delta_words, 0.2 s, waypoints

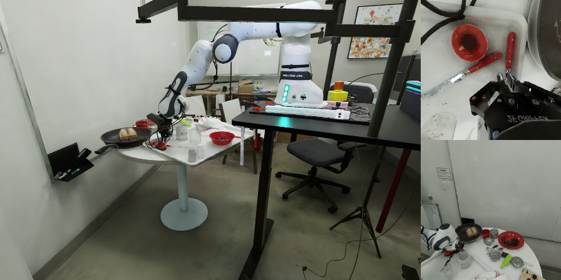R -302 450 1222, -22 97 12, -73 -25 64, 16. Camera 473, 0 35 94, 100 1 0

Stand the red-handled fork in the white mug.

R right 0 tipaway 0 close 1
